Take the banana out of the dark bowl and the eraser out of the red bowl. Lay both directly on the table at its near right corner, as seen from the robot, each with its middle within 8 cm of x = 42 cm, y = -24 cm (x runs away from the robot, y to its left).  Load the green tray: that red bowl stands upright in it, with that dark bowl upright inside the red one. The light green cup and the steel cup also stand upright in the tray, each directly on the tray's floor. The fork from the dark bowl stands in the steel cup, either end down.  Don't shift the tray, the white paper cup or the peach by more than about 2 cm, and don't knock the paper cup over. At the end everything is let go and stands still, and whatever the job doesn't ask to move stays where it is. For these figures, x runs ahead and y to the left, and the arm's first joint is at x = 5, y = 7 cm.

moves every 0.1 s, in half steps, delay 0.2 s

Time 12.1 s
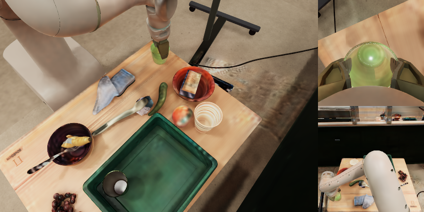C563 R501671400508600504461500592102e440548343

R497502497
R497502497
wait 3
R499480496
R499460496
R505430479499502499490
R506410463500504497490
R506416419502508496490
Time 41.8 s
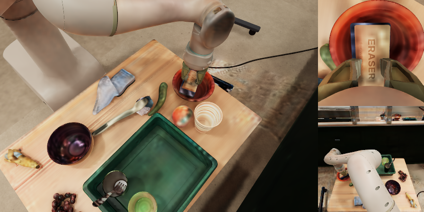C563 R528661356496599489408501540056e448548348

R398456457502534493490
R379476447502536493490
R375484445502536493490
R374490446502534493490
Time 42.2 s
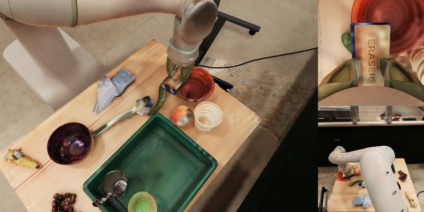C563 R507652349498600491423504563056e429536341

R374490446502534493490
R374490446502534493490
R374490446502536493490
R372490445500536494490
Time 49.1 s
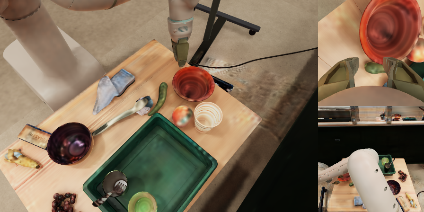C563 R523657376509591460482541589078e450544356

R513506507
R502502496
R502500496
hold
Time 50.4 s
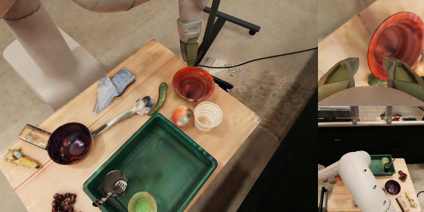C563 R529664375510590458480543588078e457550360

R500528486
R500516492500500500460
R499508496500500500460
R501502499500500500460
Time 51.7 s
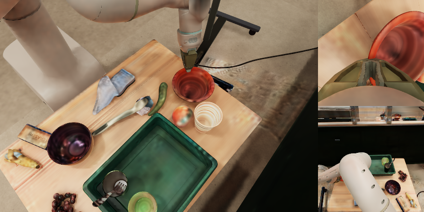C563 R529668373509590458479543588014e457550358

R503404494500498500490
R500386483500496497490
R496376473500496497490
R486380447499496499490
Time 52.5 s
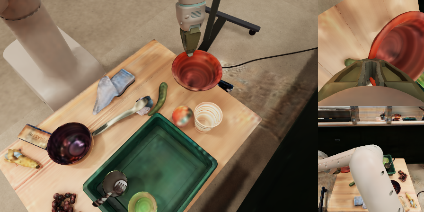C563 R524633361512590459473543586013e439533352

R459470379499498499490
R456490376
R453502373499500499490
R452514375499498499490
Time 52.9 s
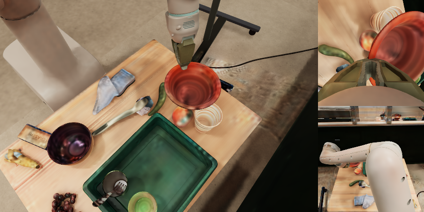C563 R517628339514590459470543585013e425528345

R450520376
R452534380500500500490
R454548386
R460566400499498501490
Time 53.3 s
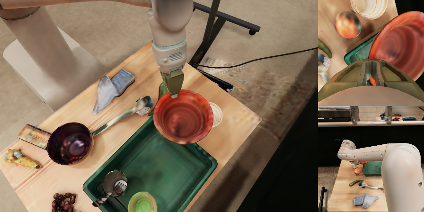C563 R509632316516590460468543584013e415529337

R465576414
R472584441500498503490
R478584457
R486578474501498501490
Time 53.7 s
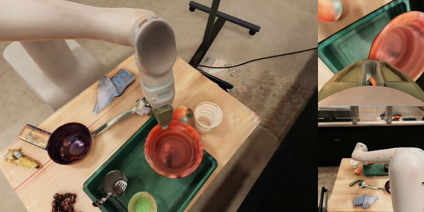C563 R503648299517590459466544583013e413535330

R490572484500498500490
R492560491
R494550497
R497536497
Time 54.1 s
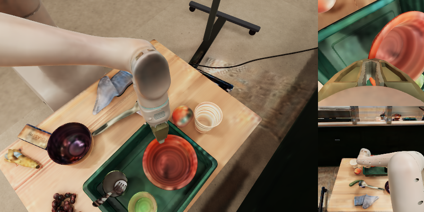C563 R502661297517590460465544583013e415541327

R499526499
R499514499
R499504499e497508494
hold
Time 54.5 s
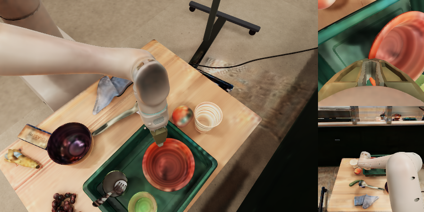C563 R501665297517590460465544583013e416544326

hold
hold
hold
R500500497500500500540
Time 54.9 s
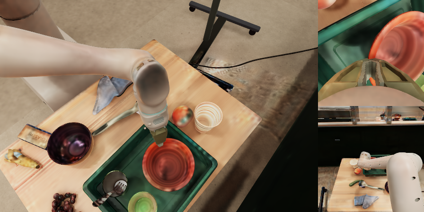C563 R501665297517590460465544583013e416545326

R500498500500500500540
R500498500500500500540
R501498501500500500524
R500498500500500500510
hold
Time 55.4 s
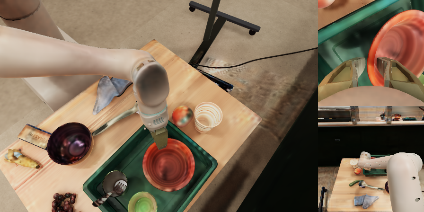C563 R501665297517590460465544583063e416545326

hold
hold
R496474510501500501500
R490450521504500502500
R461428535508498503500
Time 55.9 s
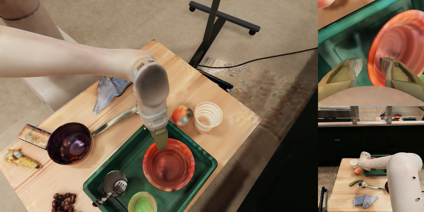C563 R500664297516590460465543583066e414543326

R434418541513500505500
R399432530513502505500
R378454523511500503500
R361482514511500506500
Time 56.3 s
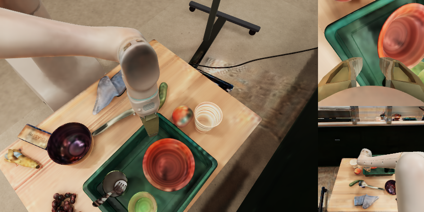C563 R489651306513594469463534586066e402534328

R360494510511502506500
R358502508513502505500
R357504507511502503500
R357504507510504504500
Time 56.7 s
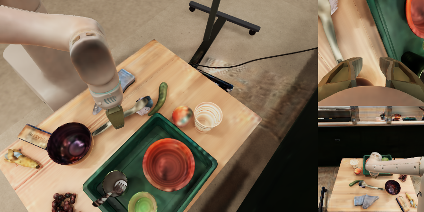C563 R462650311510597478461524589066e381526330

R357504510511504506500
R363508510511502506500
R365512507510502504500
R404526504510502504500e433506509
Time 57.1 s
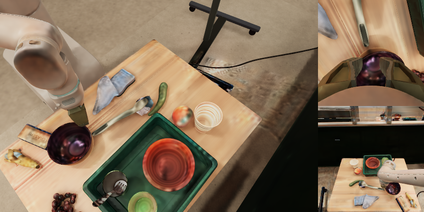C563 R434651314506599486460515590066e363522333

R439540500508504503500e465522489
R473532504507502502500
R487514501
R494504500
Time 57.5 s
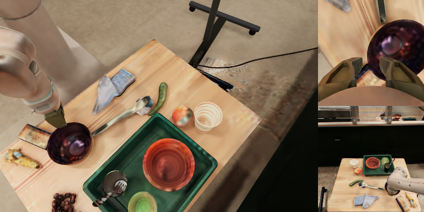C563 R421656314504600491461509591066e353522334

R497504500
R497504500
R497504500
hold
hold
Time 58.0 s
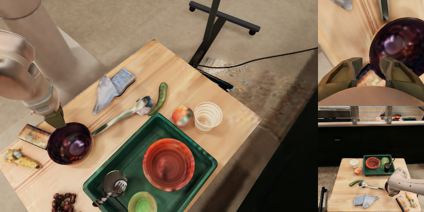C563 R420657314504600492461509592066e353523333

hold
R500520497
R500538497
R501546501
R501544501
R501534501
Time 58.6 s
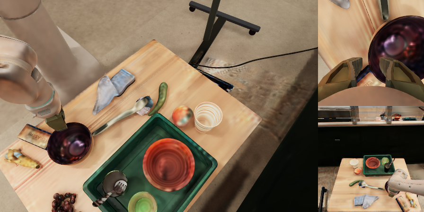C563 R421664313504600491461509592066e355526330

R501528501
R501516501500500500460
R501508501500500500460
R500502500500500500460
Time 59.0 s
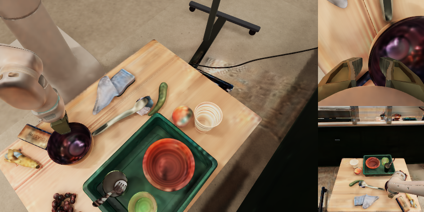C563 R421668313503600492461509592042e357529328

R500500500500500500468
R501500501500500500480
R501500501500500500493
R501500501500498500493
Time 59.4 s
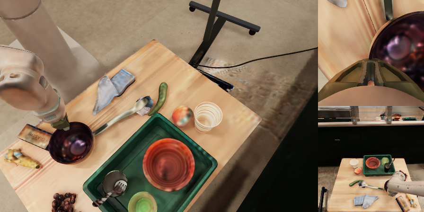C563 R420668313503600492461509592008e357529328

R501480501500498500493
R501458501
R513424493
R523402489
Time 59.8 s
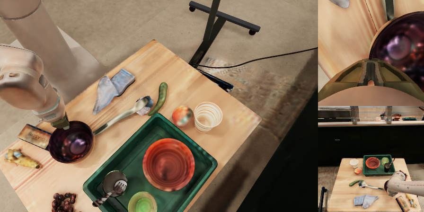C563 R420665314503600493460508591008e356527329

R556396483
R580402479
R608424477
R618444476
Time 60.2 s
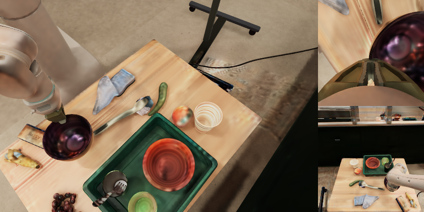C563 R429647312503600492461508592008e357522334

R628466477
R629478479
R631484480
R629484481
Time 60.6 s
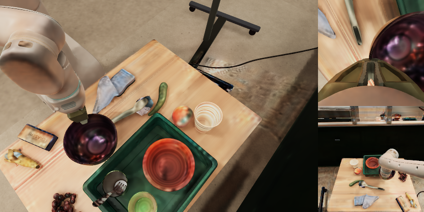C563 R452638306503600491461509592008e371524331

R629488481
R629490481
R626504481
R622518483
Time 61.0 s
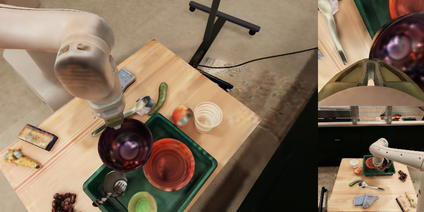C563 R477634301503600491461509592008e391531327

R598546489
R578562492
R547572494
R530572496
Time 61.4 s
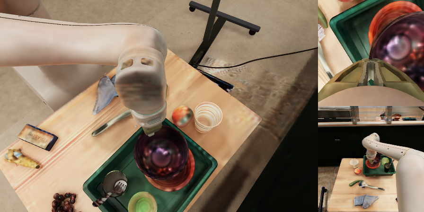C563 R498643297504600492461509592008e409542325

R511562497
R506550497
R500536497
R499528499
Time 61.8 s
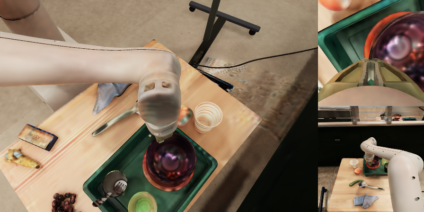C563 R501653297504600492460509591008e415548324

R499514499
R499504499
hold
hold
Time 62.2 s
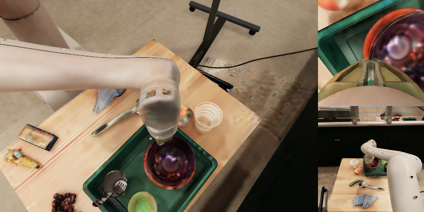C563 R501657297503600492461509591008e416550323

R499500499500502500540
R499498499500500500540
R499498499500500500540
R499498499500500500523
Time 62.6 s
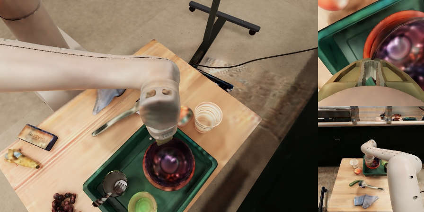C563 R501657297503600492461509592044e416550323

R499498499500500500510
hold
hold
hold
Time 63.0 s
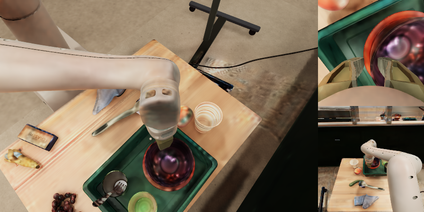C563 R501657297503600492461509592060e416550323

R500474503
R498448504
R494424514499500499510
R485416525499500499510
R478434532500500500537
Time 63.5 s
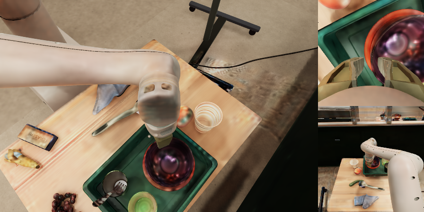C563 R499647299503600491461509592067e413545325

R474454533500500497532
R467472538501500499540
R462474539500500500534
R464476540499500499540
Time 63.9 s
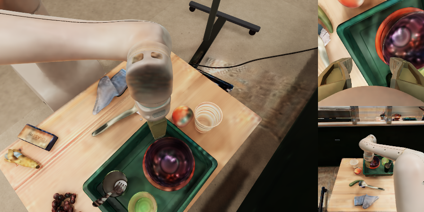C563 R494639305503600492461509592112e407537327

R467476540499500499535
R481482521499500499520
R497492508500500497506
R503498503
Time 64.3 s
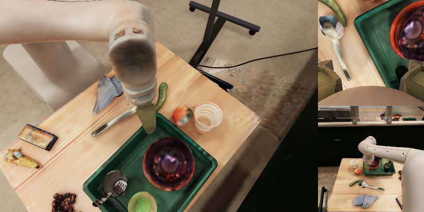C563 R487635312503600491461509592161e401532328

hold
hold
hold
hold
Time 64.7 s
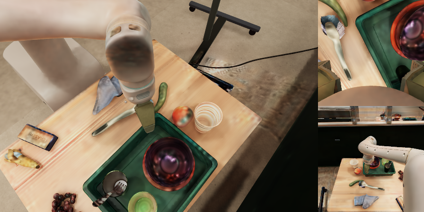C563 R487635312503600491461509592161e400532328

hold
hold
hold
hold
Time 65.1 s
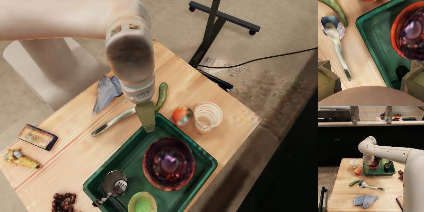C563 R488635312504600491461509592161e400532328

hold
hold
hold
hold
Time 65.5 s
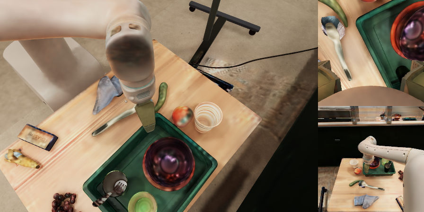C563 R488635312504600491461509592161e400532328

hold
hold
hold
hold
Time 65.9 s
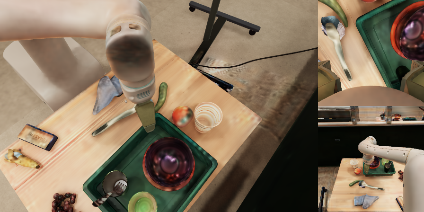C563 R488635312504600491461509592161e400532328

done
